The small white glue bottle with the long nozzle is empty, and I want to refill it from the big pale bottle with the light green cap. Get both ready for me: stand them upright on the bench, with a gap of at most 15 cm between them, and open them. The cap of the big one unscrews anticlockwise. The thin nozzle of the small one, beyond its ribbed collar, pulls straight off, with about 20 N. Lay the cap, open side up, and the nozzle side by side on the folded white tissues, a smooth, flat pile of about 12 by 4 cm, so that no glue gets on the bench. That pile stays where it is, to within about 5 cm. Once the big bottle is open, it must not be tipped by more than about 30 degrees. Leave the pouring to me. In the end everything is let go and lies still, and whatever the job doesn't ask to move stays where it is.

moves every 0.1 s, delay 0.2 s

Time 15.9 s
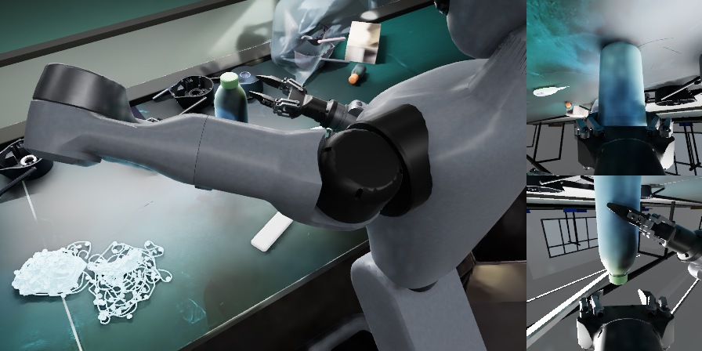C545 R491647469408470523476499403066e651674436 L480686477524540588403503524080e441584356

R500502501
hold
hold
hold
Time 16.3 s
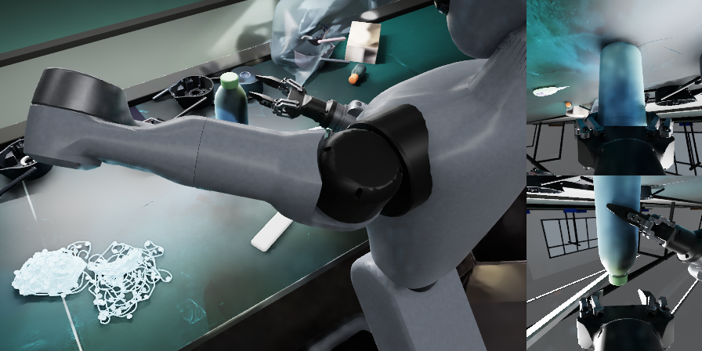C545 R491647469408470523476499403066e651673437 L480686477524540588403503525080e440585355

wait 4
R497500501
R495499501
R488498503501500501495
R483498505501500501495
R480499505500500500493e481502513
R482499504e484499515
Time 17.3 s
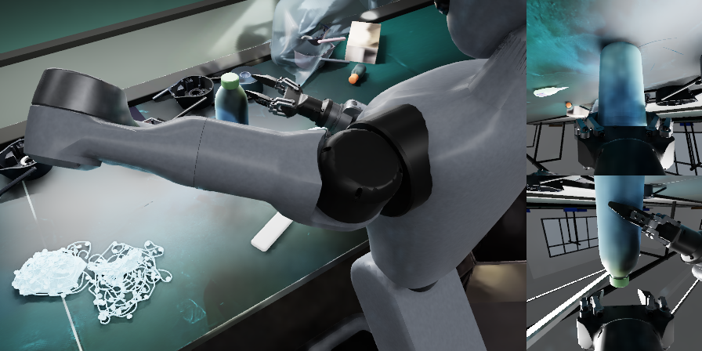C545 R489647470408469523476500403064e649674438 L481686477524540588403503525080e440585355

R485499503
R490500502
R491500501
R492500501
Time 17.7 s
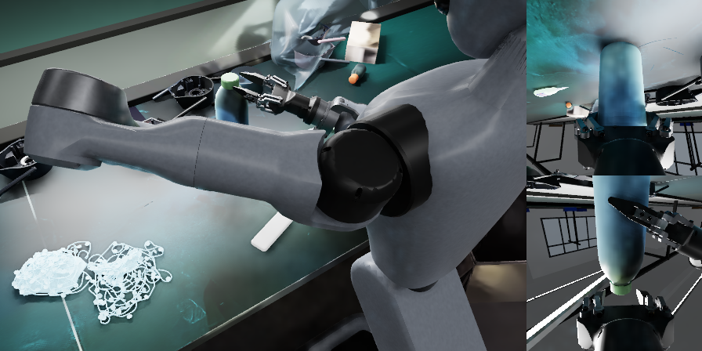C545 R481646472408469524475500403058e641675443 L481686477524540588403503525080e440585355

R493500501e494496510
R493500501e495495512
R494500500
R496500500
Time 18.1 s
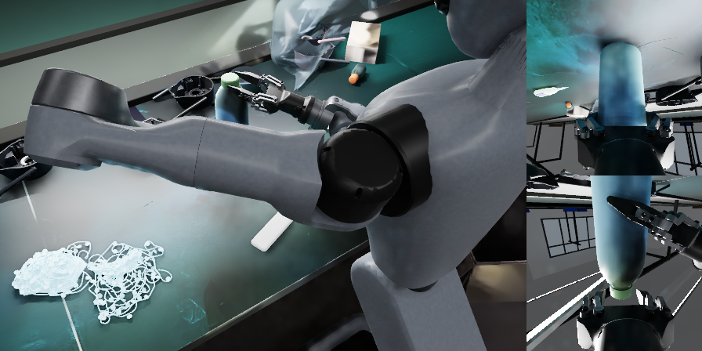C545 R478646473408469524475499403058e639675444 L481686477524540588403503525080e440585355

R496500501
R495500501
R496500500e497496508
R498500499500500500460e499496508
